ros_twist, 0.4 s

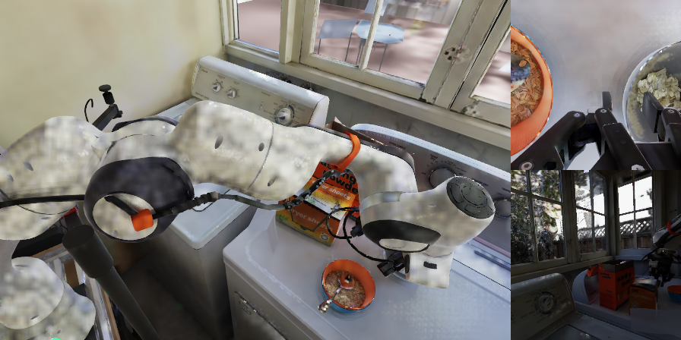R 708 -352 54, 18 15 -97, 98 -11 17, 32. Camera 235 -459 685, 41 62 -67, 83 -56 0

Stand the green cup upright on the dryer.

twist: {linear: {x: -0.031, y: 0.008, z: 0.107}, angular: {x: -0.01, y: -0.02, z: 0.10}}
gripper: {position: 0.032}
